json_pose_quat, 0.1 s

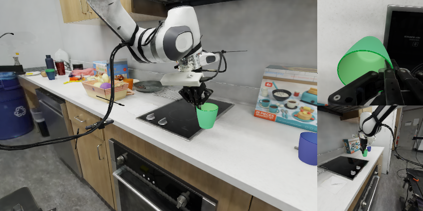R 705 -100 102, 25 -12 -96, -1 99 -12, 4. Camera 159 -368 350, 71 60 -37, 65 -76 -1
{"arm": {"position": [0.705, -0.100, 0.102], "rotation": [0.127, -0.015, 0.990, -0.061], "gripper": 0.004}}

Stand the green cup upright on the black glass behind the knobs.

{"arm": {"position": [0.739, -0.061, 0.094], "rotation": [0.123, -0.013, 0.991, -0.059], "gripper": 0.000}}
